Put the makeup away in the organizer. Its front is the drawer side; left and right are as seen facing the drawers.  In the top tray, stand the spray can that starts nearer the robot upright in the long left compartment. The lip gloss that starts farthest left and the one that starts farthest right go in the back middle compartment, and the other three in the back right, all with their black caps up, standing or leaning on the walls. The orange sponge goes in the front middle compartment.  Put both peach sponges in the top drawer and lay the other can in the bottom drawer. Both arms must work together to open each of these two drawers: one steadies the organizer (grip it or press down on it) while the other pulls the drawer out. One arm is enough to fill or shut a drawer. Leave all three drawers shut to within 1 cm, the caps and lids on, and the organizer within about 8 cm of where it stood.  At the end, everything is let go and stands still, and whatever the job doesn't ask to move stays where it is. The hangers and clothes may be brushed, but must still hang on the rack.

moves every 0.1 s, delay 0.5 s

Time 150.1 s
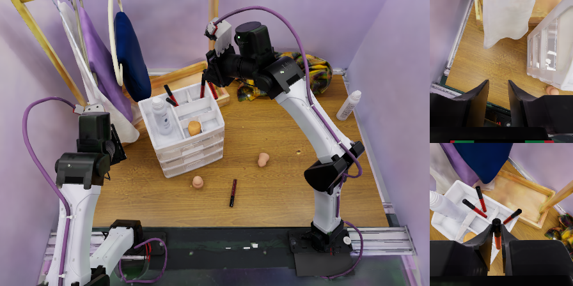C561 R491645388425540552558501582012 L424676341474571566593500537032

hold
R494495506502502502490
R488491512504503504490
R476488520507505507490
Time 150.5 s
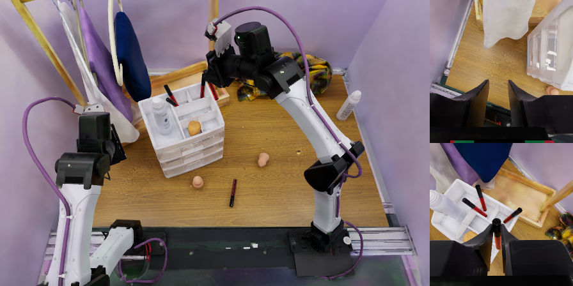C561 R491646388425541552558501582012 L424676341474571566593500537032

R465492527508505509490
R458502531508505509490
R457508531508505509490
R465514526507505508490
R473515521506504508490
R483524516504503506490
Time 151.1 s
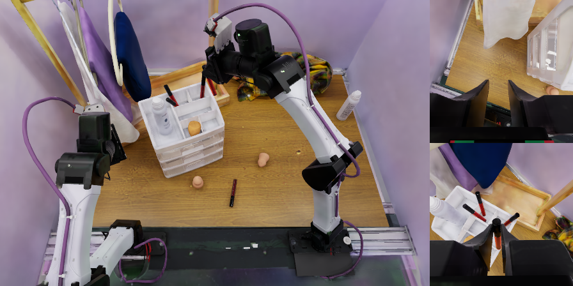C561 R488641390425535556560498580012 L424676341474571566593500537032

R491529511503502505490
R497525505503502505490
R500515500504501506490
R501502500506501507490
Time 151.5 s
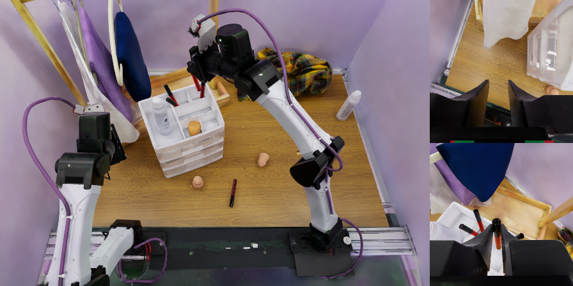C561 R477647397425529560562497578012 L424676341474571566593500537032

R500498500506501507490
R500496501504501506490
R500500501503501504490
R500500500502501503490
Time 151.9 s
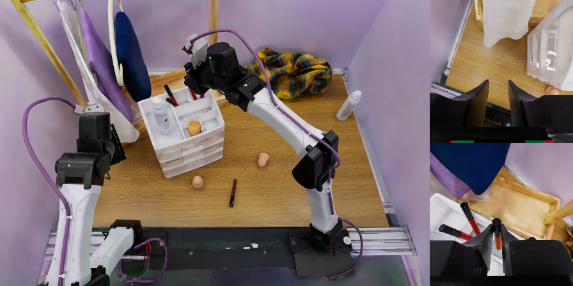C561 R476666399428535559563498578012 L424676341474571566593500537032

R501500500501501503490
R501501499500501502522
R501501499500501502522
R501501499500501502520
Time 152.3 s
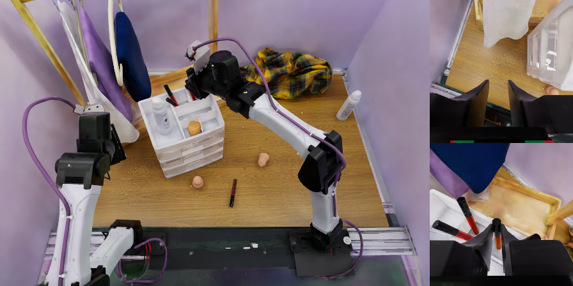C561 R476666398426530561563497578012 L424676341474571566593500537032

hold
R501498499
R500493499
R500490499
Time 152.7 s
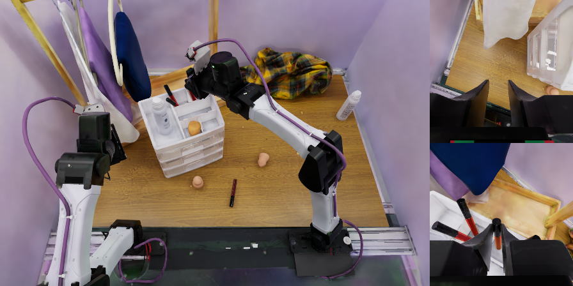C561 R476666399426529561563497578031 L424676341474571566593500537032

R504490496500500500500
R507492492499499498500
R512489487498498496500
R516485482499496494500
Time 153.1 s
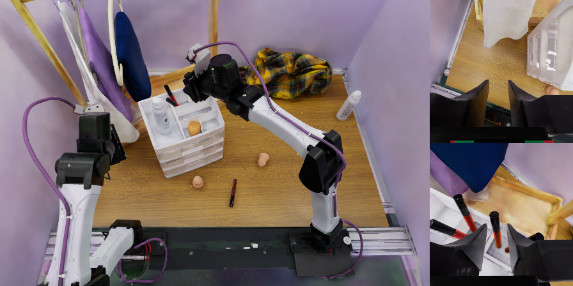C561 R476669399427530561564498577033 L424676341474571566593500537032

R520485477500492490500
R522487474502489486500
R522496470504485481500
R521502467505482478500
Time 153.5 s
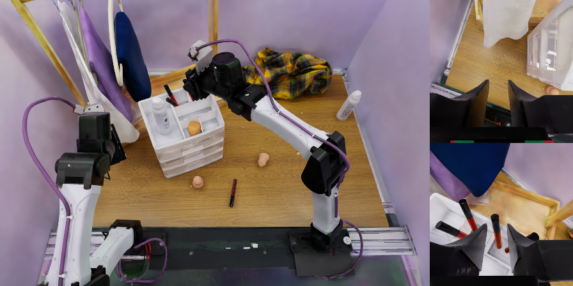C561 R477663397426526562564498577033 L424676341474571566593500537032

R521509464506480476500
R521513461506479476500
R521519459506478475500
R520526456506478474500
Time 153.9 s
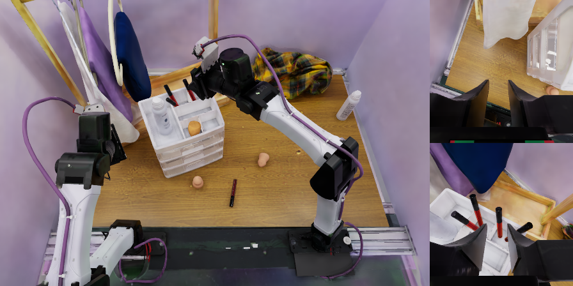C561 R482657390425530559559493580033 L424676341474571566593500537032

R517538454504477473500
R515546453503477472500
R515550455502476472505
R515550456502477472505
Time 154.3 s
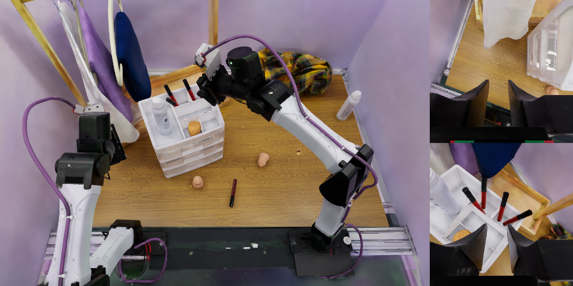C561 R489654382423538551545477586033 L424676341474571566593500537032

R516549456502476473500
R516549456502476473500
R517550457502477473500
R517550459502477474500
